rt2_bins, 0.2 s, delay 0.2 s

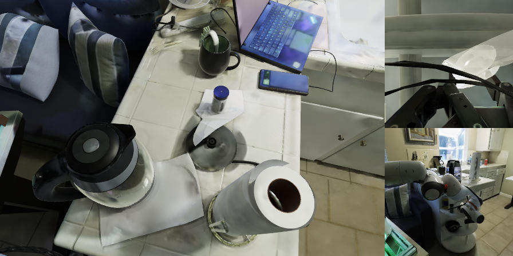R 730 -151 34, 59 75 -30, -79 62 2, 42. Camera 834 -187 876, 2 45 -89, 100 -3 1

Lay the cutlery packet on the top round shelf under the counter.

0 128 128 128 128 128 127 249
